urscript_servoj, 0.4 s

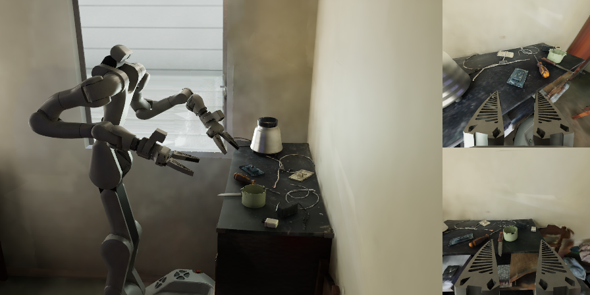R joints -143 5 8 -167 5 -24 7, 357 -264 176, 94 -1 -35, -2 -100 -2, 119. L joints 93 37 -20 -140 -32 64 -27, 473 203 81, 63 -46 -62, -55 -84 6, 97. Camera 614 -1771 814, -9 94 -34, 100 10 0
servoj([-2.5021, 0.0917, 0.1455, -2.9201, 0.0950, -0.4218, 0.1149]) # right
rq_move(2) # right
servoj([1.6253, 0.6464, -0.3549, -2.4383, -0.5671, 1.1224, -0.4657]) # left
rq_move(49) # left

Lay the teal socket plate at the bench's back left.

rq_move(0) # right
servoj([1.4710, 0.8708, -0.1822, -2.1598, -0.5446, 0.8650, -0.6498]) # left
